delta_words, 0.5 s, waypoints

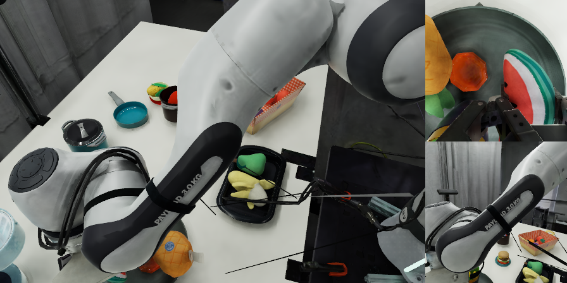R -222 658 232, 3 100 -1, -87 2 -49, 47. Camera 736, 0 75 66, 100 0 0

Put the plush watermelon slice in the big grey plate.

R left 3 down 42 away 3 tipleft 2 close 40
